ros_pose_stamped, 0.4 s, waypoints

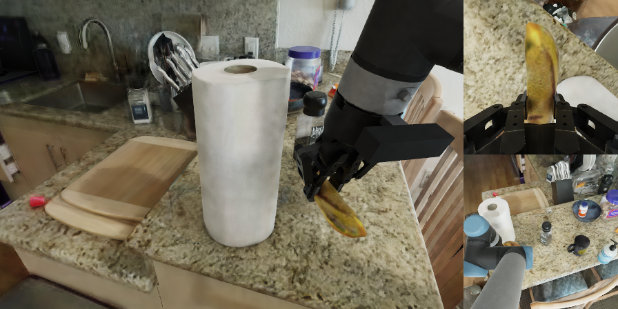R 391 335 118, 22 6 -97, 20 97 10, 28. Camera 156 602 384, 76 -38 -52, -46 -89 -2
pose: {position: {x: 0.3910, y: 0.3351, z: 0.1184}, orientation: {x: 0.104, y: 0.988, z: 0.041, w: 0.109}}
gripper: {position: 0.0277}

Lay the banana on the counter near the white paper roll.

pose: {position: {x: 0.3843, y: 0.3386, z: 0.0427}, orientation: {x: 0.153, y: 0.982, z: 0.031, w: 0.107}}
gripper: {position: 0.0279}
